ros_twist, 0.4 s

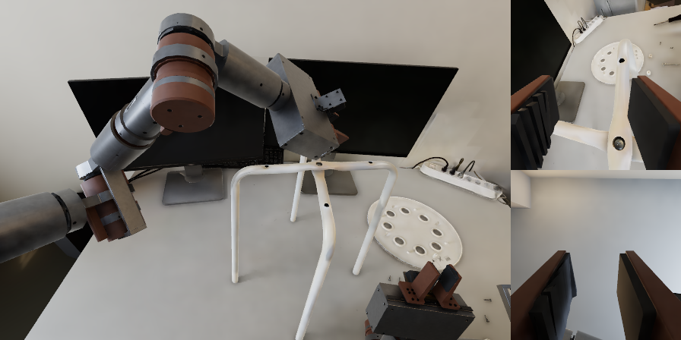R 334 -308 375, 25 -8 97, 11 99 6, 24. L 524 -143 530, 35 -75 -56, -92 -19 -33, 40. Base. Head 0 42. Camera 152 -2 761, 75 -1 -67, 0 -100 1

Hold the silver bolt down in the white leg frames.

finished: true
